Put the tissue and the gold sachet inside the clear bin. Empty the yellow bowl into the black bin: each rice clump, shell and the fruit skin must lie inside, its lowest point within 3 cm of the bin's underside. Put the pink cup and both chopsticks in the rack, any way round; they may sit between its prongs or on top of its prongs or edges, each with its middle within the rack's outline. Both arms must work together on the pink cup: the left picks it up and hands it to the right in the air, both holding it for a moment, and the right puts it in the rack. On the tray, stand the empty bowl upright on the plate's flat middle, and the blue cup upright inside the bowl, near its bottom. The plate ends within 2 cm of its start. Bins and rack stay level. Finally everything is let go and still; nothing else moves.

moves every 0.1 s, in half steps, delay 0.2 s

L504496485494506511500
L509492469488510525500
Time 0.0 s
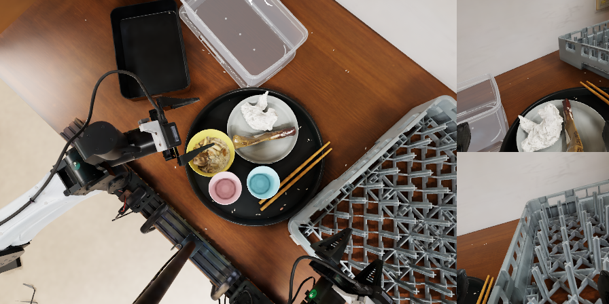C582 R569648230566510574569530434093 L491646290595506532530520407093

L519484448482520545500
L524470438482526553500
L529480435485530562500
L533486434489534566500
L538488433496538565500
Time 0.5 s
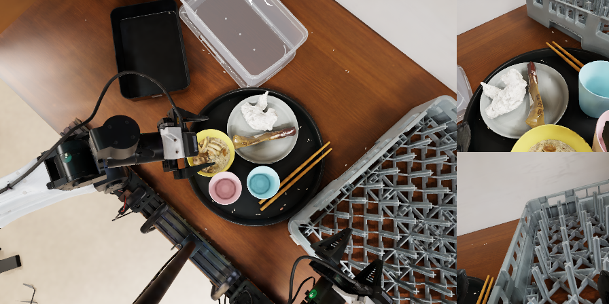C582 R569648230566510574569530434093 L493653279589544514511511401093

L539488431502542565500
L539494434508542562500
L542498437510540560500
L537504452513532545500
L537506464512526530500
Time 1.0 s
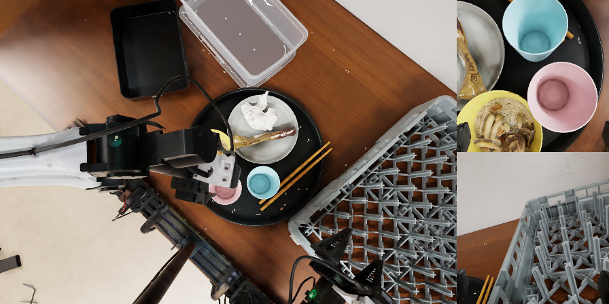C582 R569648230566510574569530434093 L497658264546588490478500402093

L527510479510516516500
L523514486507512507500
L514510495504506501500
L513508499
L513502499
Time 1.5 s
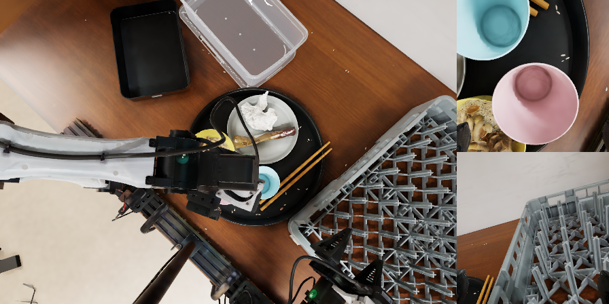C582 R569648230566510574569530434093 L499665258522597489465497406093

L508502500
L504502501
L506502500
L506502500
L506502500
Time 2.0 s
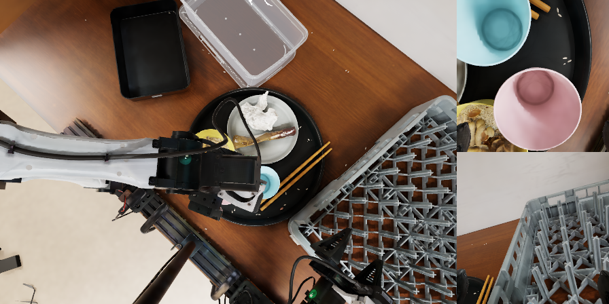C582 R569648230566510574569530434093 L500665258523597490464498407093

L506502500
L506502500
hold
hold
hold
hold
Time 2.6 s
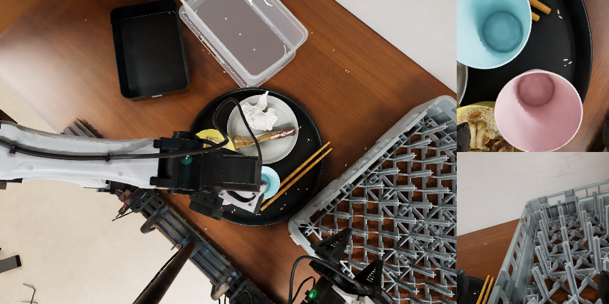C582 R569648230566510574569530434093 L501665258523597490464499407093

hold
L501522496
L502546493501502499500
L494560494
L490560498
L493544501501498501500
L496532501
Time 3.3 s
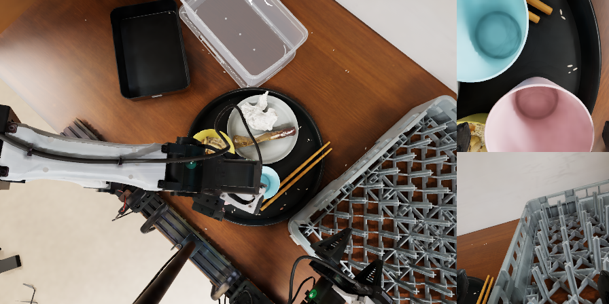C582 R569648230566510574569530434093 L502672257525596490463500407093

L497520500
L497516497
L497510497500498503494
L497504497499498501494
L499502499499498501489
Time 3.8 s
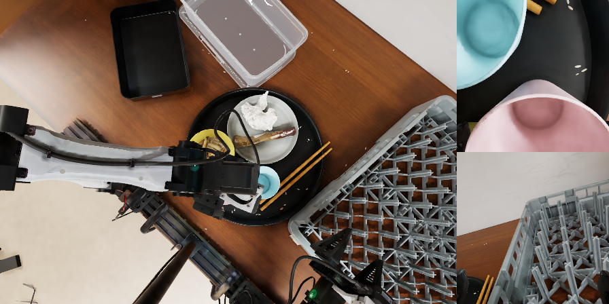C582 R569648230566510574569530434093 L501678257525596491463501407092

L499500499499498501489
L500500500500498500489
L500500500500498500489
L500498500500498500489
L499500499499498501494
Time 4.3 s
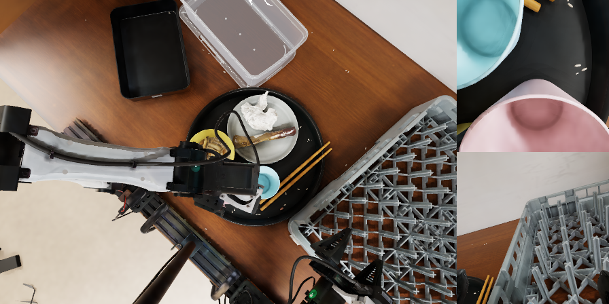C582 R569648230566510574569530434093 L501679257524597491463500407076

L499498499499498501494
L504452493499500496494
L513404487499500493504
L521350482497500489500
L538310479496498479500
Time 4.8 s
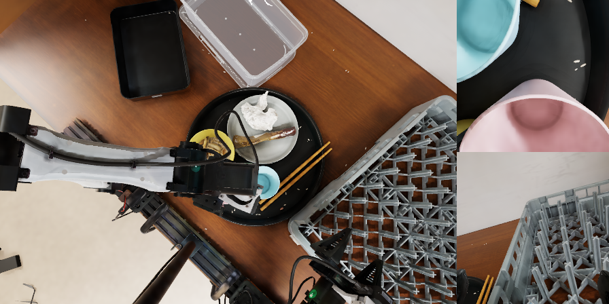C582 R569648230566510574569530434093 L499678257520598491462499407075

R483490514494486494500 L561318502476486481500
R468480528490474487500 L582340527458476488500
R441466551481452477500 L607382552434468492500
R418450571475432466500 L621418561417466492500
R401438585478418457500 L622442557408470483500
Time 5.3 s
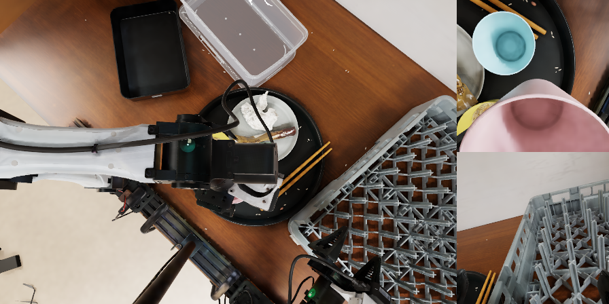C582 R567649232562512577573526437093 L508647260524596483470491405075

R393442590479410453500 L624444550406472472500
R393456588484410455500 L600456531420480469500
R396462582491412453500 L578464519431484472500
R413470565498426460500 L547476502449490482500
R429476550500440466500 L530484499462492487500
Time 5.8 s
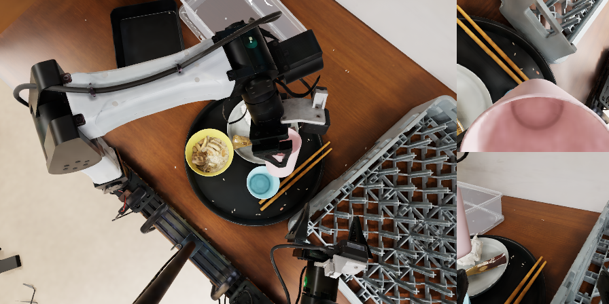C582 R550644248521518596598501479093 L530645275538576448489448415075

R449486530503458475500 L516486496475494491500
R462494521506470480500 L506494497482496495500
R476498512504480487500 L500496500484496498500
R483512505502488493500 L499492501487496498500
R489512503500492497500 L500492503489496500500
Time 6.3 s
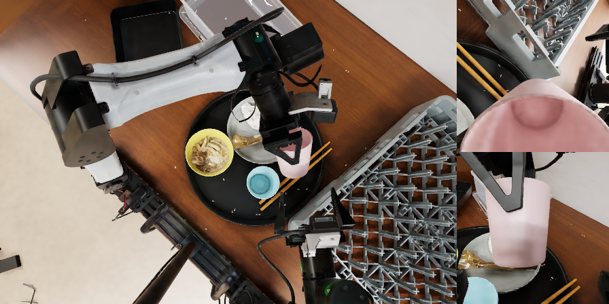C582 R540645256495520598599486508093 L535645275544566439488437423075

R492510500 L500490503489496500500
R493506501 L500490503490496498500
R493504501 L500490503490496498500
R494504500 L500490503490496498500
R494504500 L500488503490496498500
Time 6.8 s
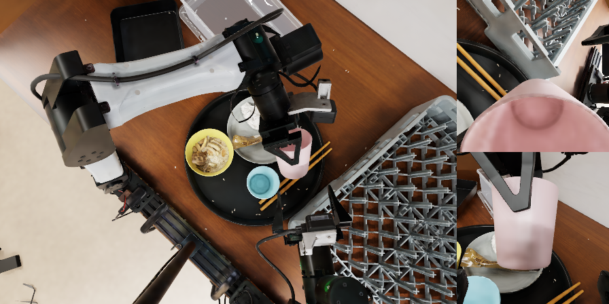C582 R539646257492519598598484512093 L535645275544565438488436424075

R494504500 L501488504490496498500
R494504500 L500490503492498500500
R494502500 L501490501493498498500
R494502500 L501492501493498498500
R496502501 L501492501494498500500
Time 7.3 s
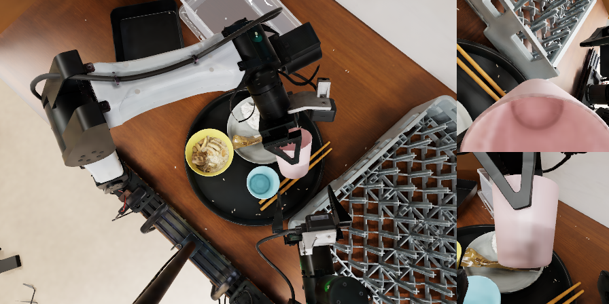C582 R539646257491519598598484512093 L535645275545564437488435425075

R497502500 L501492501494498500500
R497502500 L501492501494498500500
R497502500 L500492503494498500500
R497502500 L500492503494498500500
R497502500 L501492501494498500500
L501492501494498500500
L500492503494498500500
L500492503494498500500
L501492501494498500500
L501492501494498500500
L500492503494498500500
L500492503494498500500
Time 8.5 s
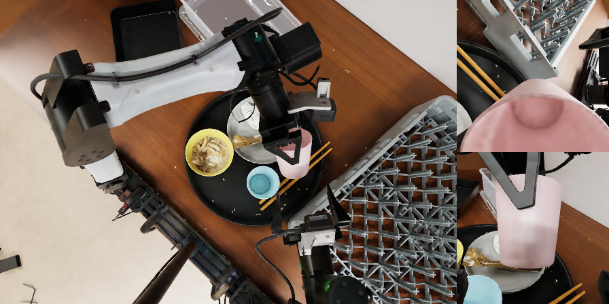C582 R538646257490519598598484513093 L535645275545564437488435425075

L501492501494498500500
L501492501494498500500
L500492503494498500500
L500492503494498500500
R494512525 L501492501494498500500
R487524549 L501492501494498500500
R489530569496504501500 L501492501494498500500
R502522574494510503500 L500492503494498500500
R512504564499514501500 L500492503494498500500
R518476558506514500500 L501492504
R518472544508512500500 L501492501
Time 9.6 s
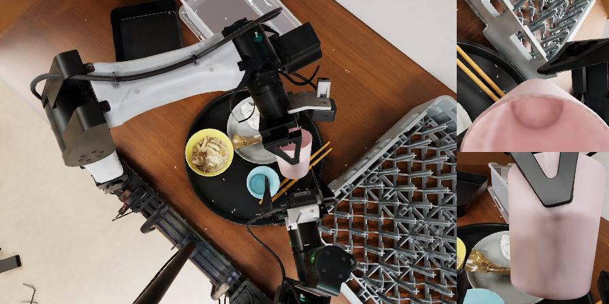C582 R533653267485521597597483519093 L535645275545563437488434426075

R516474534507510502500 L501492501
R512486519503508503500 L501492501
R510492510500506503500 L501492501
R508490509501506501494 L501492501
R507488510503506503494 L501492501
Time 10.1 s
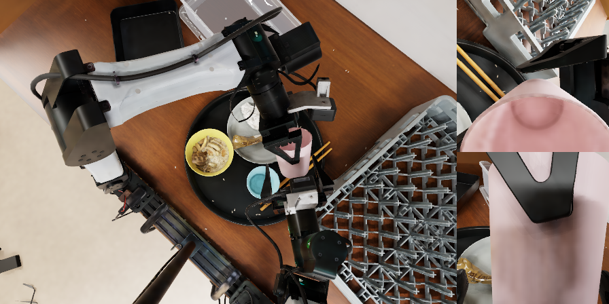C582 R534654272488521597597483516093 L535645275545563437489434426075

R507488510503506503489 L503492503
R508488509503506503489 L503494503
R507488507501506501489 L503494503
R507488507501504501489 L503494503
R507488507501504501489 L503494503
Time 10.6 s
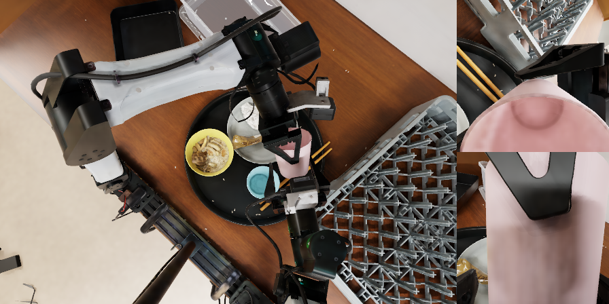C582 R534654272488521597597483515077 L535645275545562436490432427075

R506488509503504503489 L506494503
R504488507503502503489 L506494503
R501488507501502504489 L507492504
R501488507503502503494 L506492503
R501488507503502503494 L507492504
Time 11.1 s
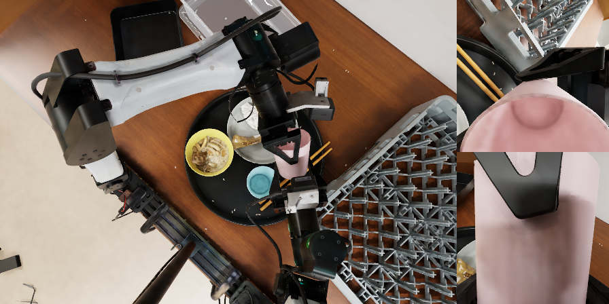C582 R535654272490521597597482514064 L534645275544562435490432428075

R501488507501502504494 L507492504
R501488507501502504504 L507492504
R501488507 L507492504
R501488507 L507492504
R501488507 L506492503
R501488507 L506492503
R501488507 L506492503501500496518
R501488507 L506492503501500496518
R501486507 L503496503501500496511
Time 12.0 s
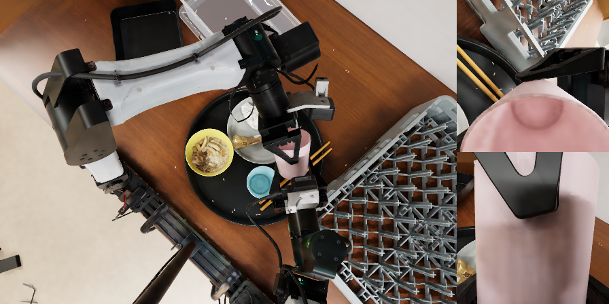C582 R535654272491521597598483513063 L535645275544562435490432428078

R501486507
R503484509 L497504500
R503482509 L496504499
R504484507 L490474521
R504482507 L485444545504500499500
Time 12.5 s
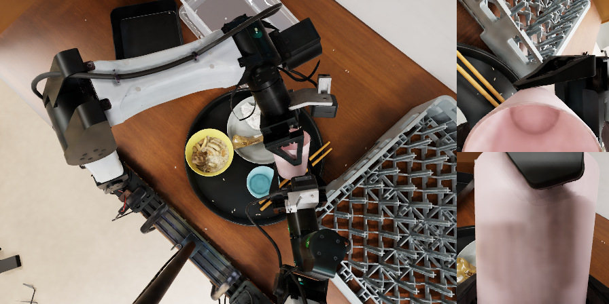C582 R535654272490522597598484514063 L536644275546561436489432427092

R504484507 L483448572526514489500
R504482507 L480474580547530482500
R533478491500512500500 L481526563567548483500
R561474474493524501500 L485560548579558487500
R604456455489542503500 L482576539584566494500
